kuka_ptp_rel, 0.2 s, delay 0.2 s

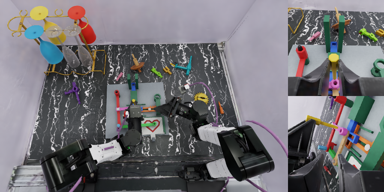R joints 13 97 23 64 -47 55, 296 -84 121, 48 87 -13, 35 -33 -88, 24. L joints -63 107 39 72 -66 2, 314 29 150, 100 5 2, 5 -100 2, 14. Camera 73 -3 839, 37 -2 -93, -2 -100 1

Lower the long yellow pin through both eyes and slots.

R: GRIP(23.9)
L: PTP_REL {A1 -0.01, A2 -0.12, A3 -0.03, A4 -0.32, A5 -0.01, A6 -0.06}
L: GRIP(0.0)
